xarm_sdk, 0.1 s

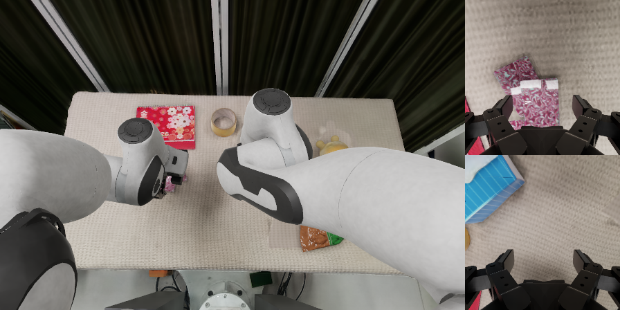R 454 -69 130, -1 1 -100, -94 -34 0, 76. L 427 187 45, -1 -1 -100, -99 12 0, 76. Camera 168 10 878, 39 -3 -92, 3 -100 5
right.set_servo_cartesian([454.4, -68.5, 130.0, 179.7, 0.9, -70.2])
right.set_gripper_position(760)
left.set_servo_cartesian([427.4, 186.9, 44.8, 179.8, -0.9, -96.7])
left.set_gripper_position(760)

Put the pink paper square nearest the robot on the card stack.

right.set_servo_cartesian([456.6, -67.9, 129.2, 179.8, 0.0, -70.2])
left.set_servo_cartesian([429.5, 184.4, 42.7, 179.8, -0.3, -96.6])
